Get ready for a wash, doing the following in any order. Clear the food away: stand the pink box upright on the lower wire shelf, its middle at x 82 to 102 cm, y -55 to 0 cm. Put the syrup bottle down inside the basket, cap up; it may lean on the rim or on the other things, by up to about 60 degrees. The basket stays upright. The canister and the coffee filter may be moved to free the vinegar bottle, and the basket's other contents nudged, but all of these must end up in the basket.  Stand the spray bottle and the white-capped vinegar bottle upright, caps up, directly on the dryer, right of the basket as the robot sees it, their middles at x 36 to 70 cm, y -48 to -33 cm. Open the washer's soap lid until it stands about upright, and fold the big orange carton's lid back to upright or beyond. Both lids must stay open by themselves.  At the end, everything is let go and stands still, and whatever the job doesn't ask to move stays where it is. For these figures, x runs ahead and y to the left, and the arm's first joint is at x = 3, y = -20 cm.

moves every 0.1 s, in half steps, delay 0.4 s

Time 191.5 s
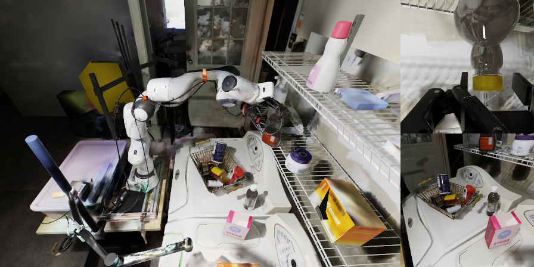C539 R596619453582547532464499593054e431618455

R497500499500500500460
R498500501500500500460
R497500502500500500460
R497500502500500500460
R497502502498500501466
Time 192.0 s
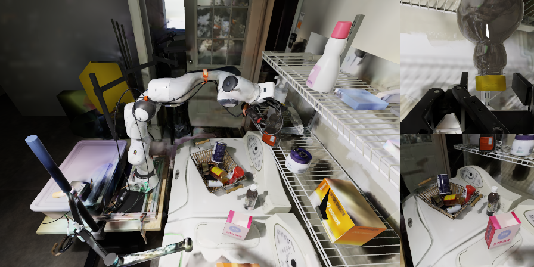C539 R596619452582547532464500593053e431618455

R497502502498500501466
R497502502498500501466
R497502502
R497502502
R497502499
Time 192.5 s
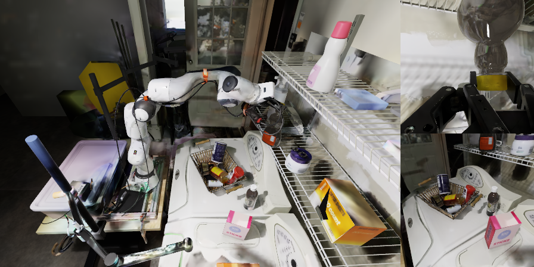C539 R596619452582547532464500593034e431618455

R497502499
hold
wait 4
R486484500
R474468500
R445466507
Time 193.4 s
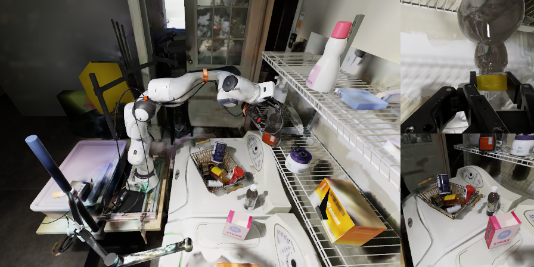C539 R596619453582547532464500593034e431618455

R417462515
R401464520
R386470525504496500490
R380478527506494498490
R378484528505492497490
R402488522503492498490
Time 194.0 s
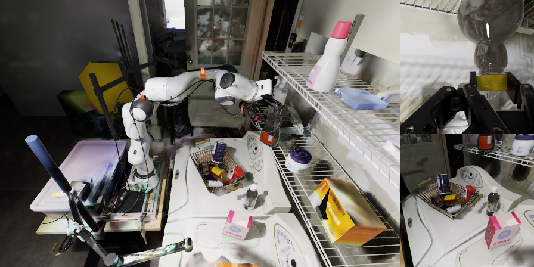C539 R592617452582549530465502594034e427617455

R403498523502486496490
R403506523501478497490
R396512526502472496490
R417502522504476495490
R414504521506472494490
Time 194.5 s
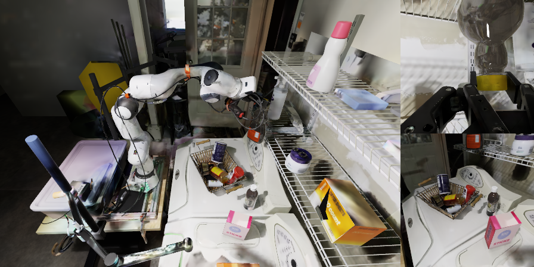C539 R576615456581549533463499593034e412614454

R412506525505466492490
R408510527505462492490
R402512529506460494490
R398512529507458493490
R402508532509460492490
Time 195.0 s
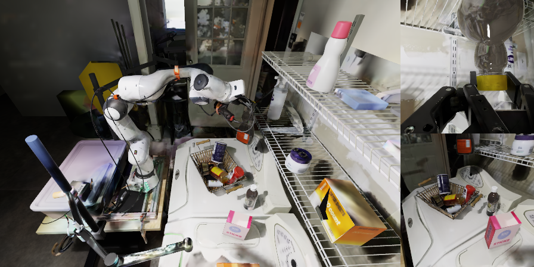C539 R561621459575551542451500587034e399614452

R402508532508458490490
R400506533508458490490
R404504532508460490490
R404504532511460491490
R403504533511458491490
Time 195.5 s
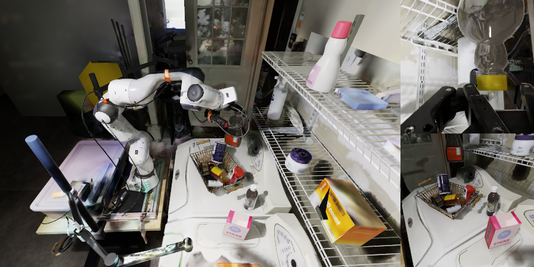C539 R545628462563552558433499574034e389615449

R406502531511460491490
R406502531511458491490
R405502529511458491490
R409502529511460491490
R408508527509460492490
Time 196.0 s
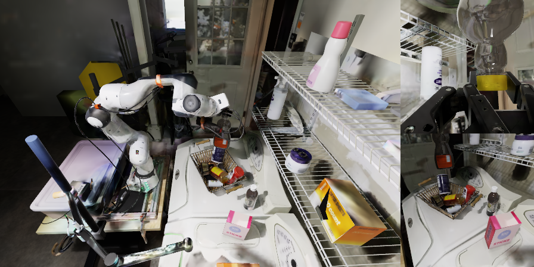C539 R529636466547553571417498556034e382618445

R407512526509458492490
R413510524509460492490
R427522520509458492490
R438536518509458492490
R453534516509462492490
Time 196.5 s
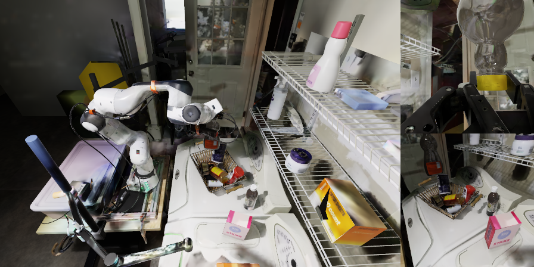C539 R513643471529551581407497536034e377620441

R471544514509462492490
R485552510509462492490
R495560508510462494490
R503568505508468495490
R507570503508474495490
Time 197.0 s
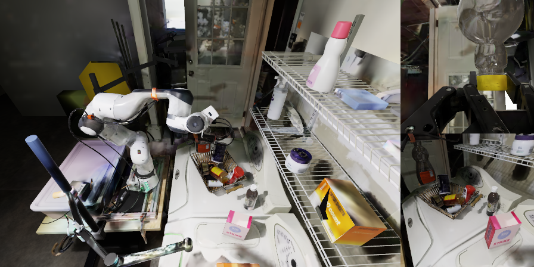C539 R501654473509551586401497513034e377621437

R507542503508482495490
R505534504508488495490
R504530502508494495490
R508536497509496492490
R514540496509498492490
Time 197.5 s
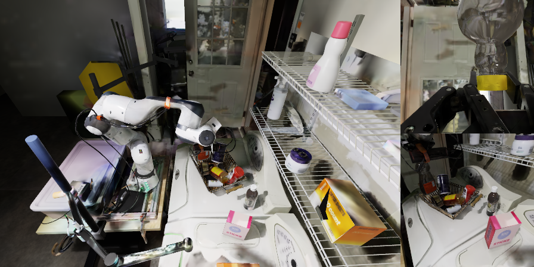C539 R499671474494550586400497495034e386619435

R520540494506500491490
R521540496507500493490
R522536498506500494490
R522530500506500494490
R519524500507500496490
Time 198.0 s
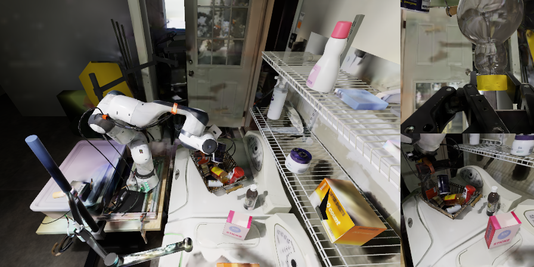C539 R498681473491549586400497491034e391617436

R517522501507502496490
R516518499507502496490
R515518498507502496490
R513514499507502496490
R512514500506502498490
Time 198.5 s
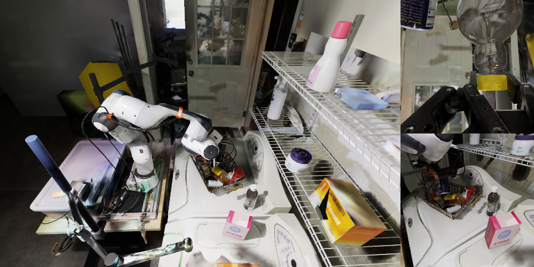C539 R500689473490550586401498490034e395616437

R511516502506502498490
R511516502506502498490
R508512502
R508508502
R508504502
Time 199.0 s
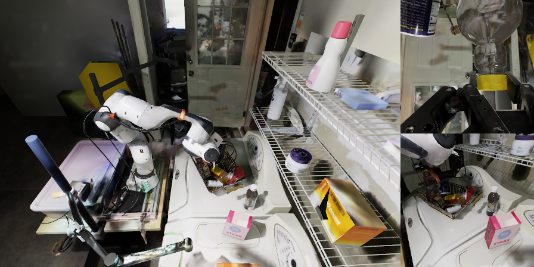C539 R501692472491549587401498490034e398616437

R508500502
R508498502505502497490
R507498503
R505498504
R505498504
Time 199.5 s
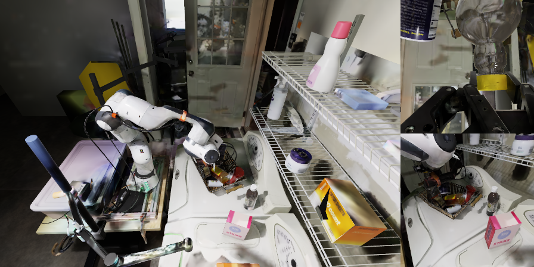C539 R501694472490549587401498490034e399616438

R505496504
R505496504
R504496502
R504496502
R504496502
